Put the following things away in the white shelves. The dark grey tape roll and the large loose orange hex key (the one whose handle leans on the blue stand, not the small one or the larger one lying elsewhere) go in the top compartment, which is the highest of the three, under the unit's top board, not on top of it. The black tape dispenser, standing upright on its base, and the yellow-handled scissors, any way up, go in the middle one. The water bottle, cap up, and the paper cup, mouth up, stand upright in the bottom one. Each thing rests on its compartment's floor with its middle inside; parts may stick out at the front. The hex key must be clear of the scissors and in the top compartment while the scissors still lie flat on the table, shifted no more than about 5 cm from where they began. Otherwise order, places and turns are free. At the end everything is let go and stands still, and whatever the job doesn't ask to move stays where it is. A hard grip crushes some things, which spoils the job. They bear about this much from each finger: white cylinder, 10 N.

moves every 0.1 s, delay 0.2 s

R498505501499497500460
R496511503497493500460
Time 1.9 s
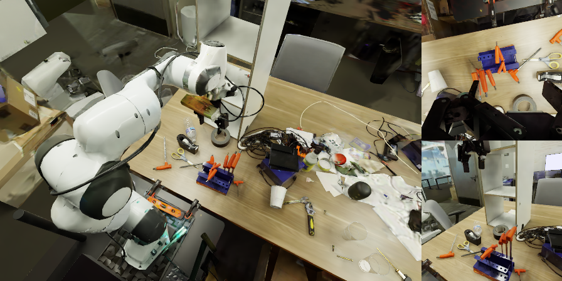C557 R503684384498598480421511561083e435608299

R490525506493484500460
R485539509489477500461
R481554512485468499470
R479564514483462499479
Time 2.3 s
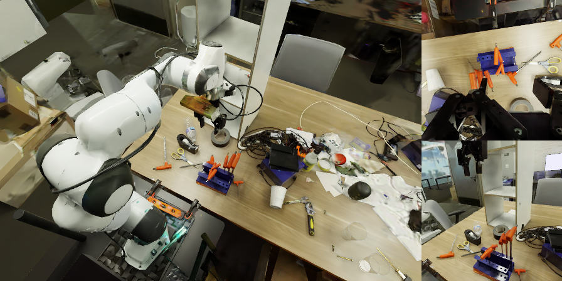C557 R499690385500596473413514548049e436608303

R478569515482458499488
R478570516482457499500
R479569515482457499500
R480568515482457500500
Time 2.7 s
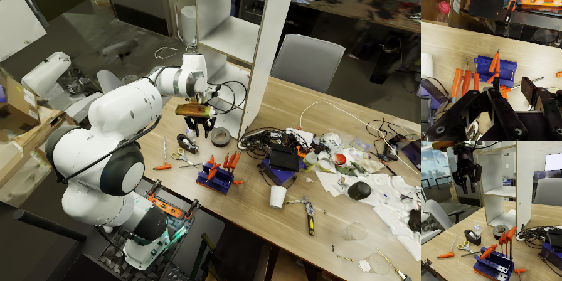C557 R491710390515590459402520507032e440609313

R481567515481457500500
R481567516481457500500
R482568517481457500500
R481569518481457501500
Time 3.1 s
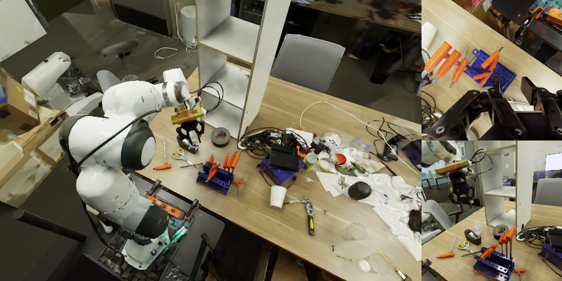C557 R484731395535581453409517461032e442612327

R482569518481457501500
R482569518481457501500
R482570518481457501500
R482570518481458501500
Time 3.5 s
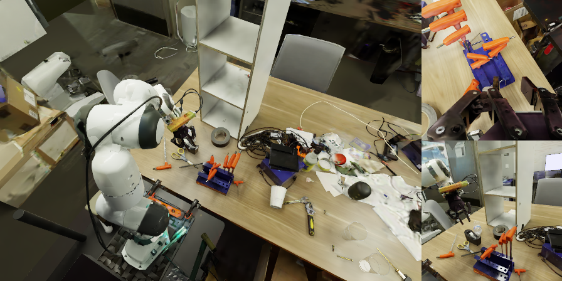C557 R478749400553573457431507428032e444618340

R485571518480458501500
R487571519480458501500
R491567519482461501500
R493562518483465501500
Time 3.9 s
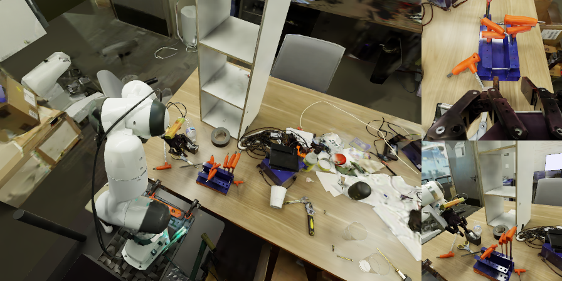C557 R472773404571565472473488404032e443629357

R497547515487473500500
R500534514491480500500
R502518512495488500500
R503507511497493501500
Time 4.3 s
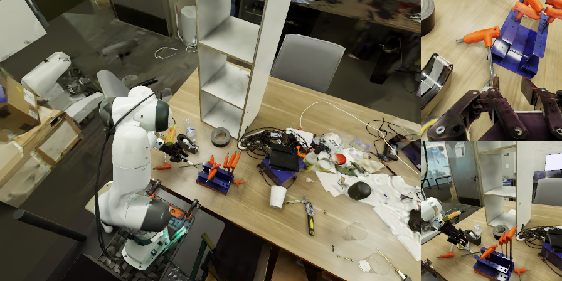C557 R470787406577562483498476403032e443638366

R503500509499496501500
R503498508500497501500
R503498506
R503498505
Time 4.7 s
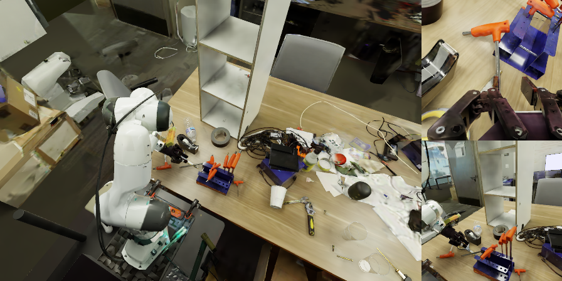C557 R470789407577562484501474404032e443641368

R503498504
R501497503
R500497502
R499497501
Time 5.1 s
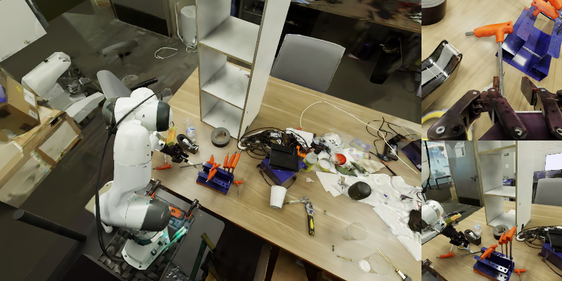C557 R471789408577562486503474404032e442641368

R500497500
R500497499
R501498498
R501499498
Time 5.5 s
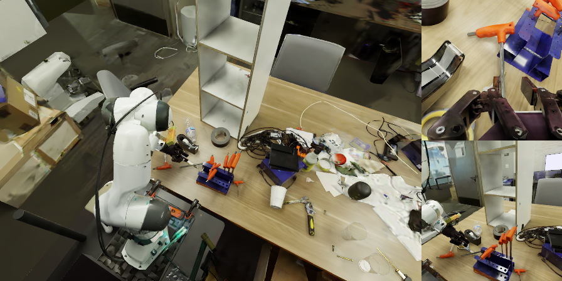C557 R470789409577562486504474404032e442641368

R500500497
R500500497
R500500497
R500500497
hold
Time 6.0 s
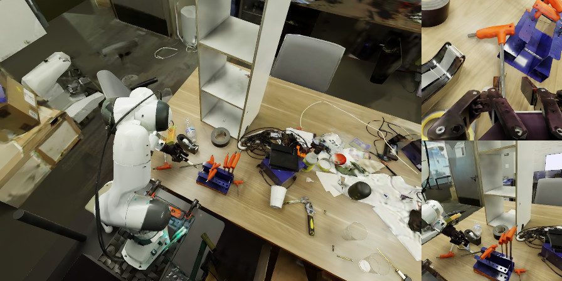C557 R470789409577562486504474404032e442640368

hold
hold
hold
hold
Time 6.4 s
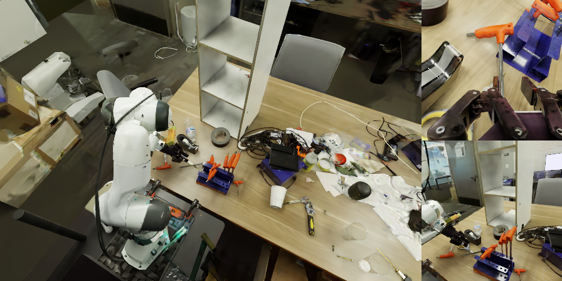C557 R470788408577562486504474404032e442640368

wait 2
R503503500
R506506500
R514512499
R521519499
R528527497
R531534496
R530536496
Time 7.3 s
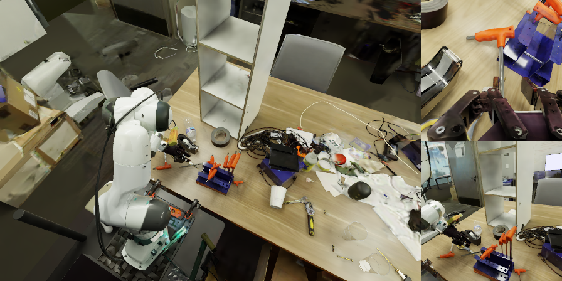C557 R475790408577562487505474404032e444641368

R527536498
R521531502
R515527505
R510521506
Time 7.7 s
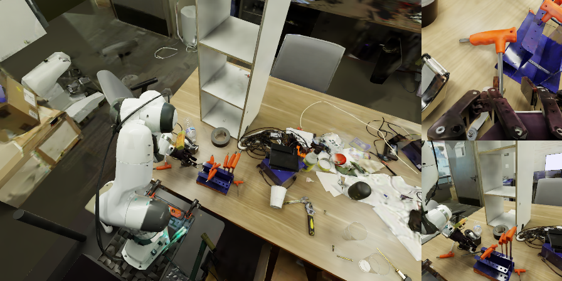C557 R484797405577563486505472404032e447645370

R506518506
R504515506502501499468
R502513506502501499468
R502512505502501499471
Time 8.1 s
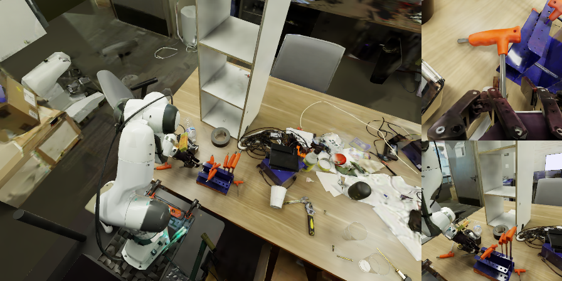C557 R487799405577562486505472404025e448647371

R501512505502501499480
R501512504502501499489
R501511503
R500508502
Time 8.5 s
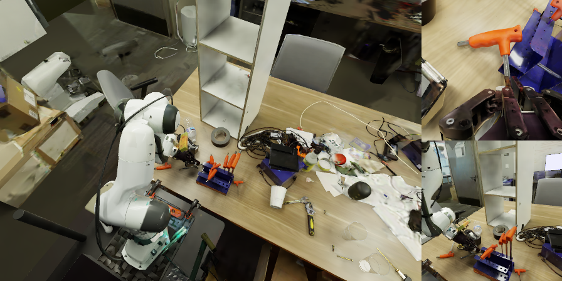C557 R487800406577562487505474404000e448647372

R500506502
R497497502
R494488503
R487472504
R481456504
R478444502
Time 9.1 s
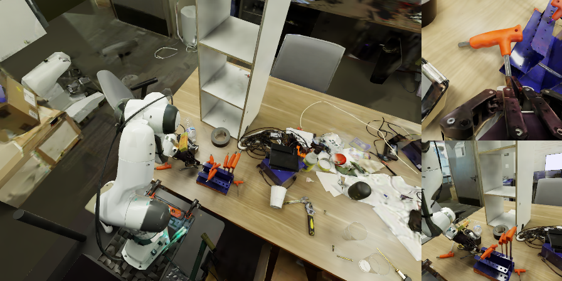C557 R486799407577563488505475403000e448646371

R478437498
R482444493497501499500
R487454490496501499500
R492468488496501499500
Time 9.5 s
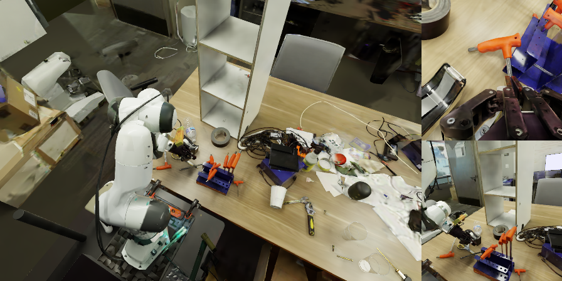C557 R479786411576564489505478403000e446639366

R496480487496500499500
R498487488496500499500
R498490489496501499500
R498490491496501499500
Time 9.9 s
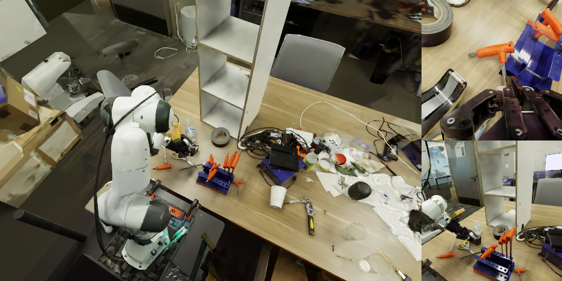C557 R478782410576564489505477403000e445634362

R498489492496501499500
R498490493497500499500
R498491495
R499494497
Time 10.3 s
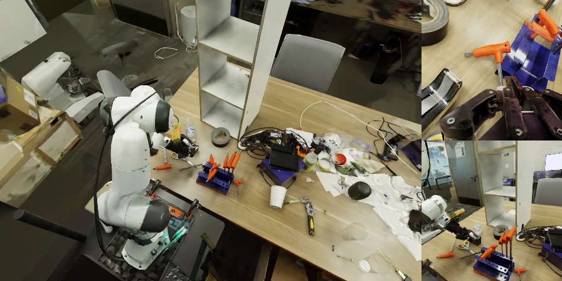C557 R478781409577563487504475403000e444634362

R500497498
hold
hold
R500502501
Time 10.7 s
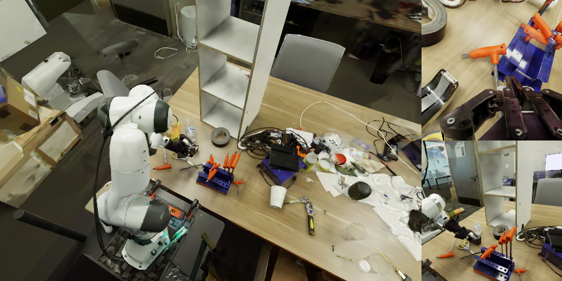C557 R478779408577563487505474404000e444632361

R500502501
R500502501
R500502501
R500502501
R500502501
R500502501
R501506501500500500532
R502509500500499500532
R504519499500497500529
R506528498500496500521
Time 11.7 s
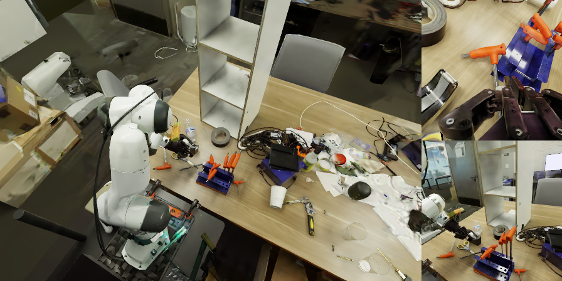C557 R478779408577562487505474404011e444633361

R509539498501494500512
R510547499502493500500
R514550500503493500500
R516550502503494501500
